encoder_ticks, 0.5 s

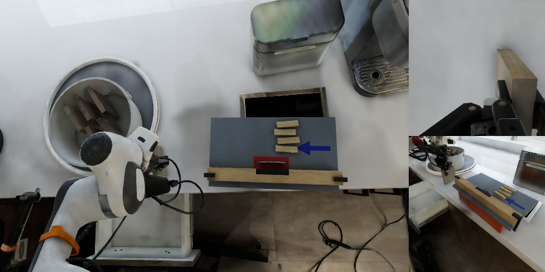R joints 9 1 5 -133 -1 132 -4, 481 117 77, -5 -2 -100, -31 95 0, 17. Camera 456 -173 881, 17 17 -97, 9 -98 -16
2145,2061,2107,532,2034,3550,2001,17

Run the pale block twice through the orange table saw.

2128,1957,2099,632,2042,3344,1929,0
